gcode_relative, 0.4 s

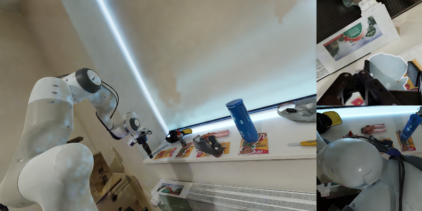R 470 384 63, -1 3 -100, 38 92 2, 60. Camera 44 -459 400, 64 77 -4, 67 -59 -45

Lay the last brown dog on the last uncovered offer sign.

G91 G1 X-1.6 Y0.0 Z-21.8 A0.0 B-0.1 C-0.3 S20.2
